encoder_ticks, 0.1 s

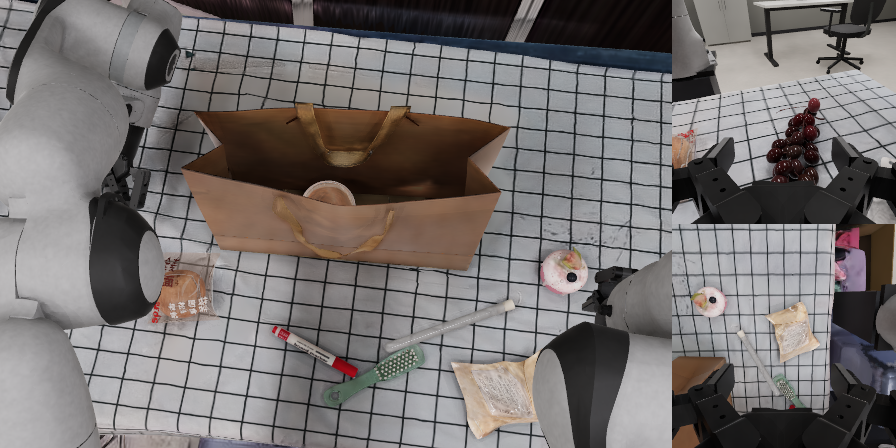R joints -1 -41 0 -155 1 112 45, 320 -253 297, -4 2 -100, -100 2 4, 85. L joints 11 56 -5 -74 27 66 154, 461 426 87, -89 25 -38, 28 96 -3, 85. Camera 187 18 1095, 29 4 -96, 12 -99 0
2035,1587,2045,289,2057,3322,2559,85,2179,2689,1990,1206,2354,2796,3803,85

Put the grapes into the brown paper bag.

2035,1587,2045,289,2057,3322,2559,85,2187,2710,1971,1224,2392,2787,3793,85
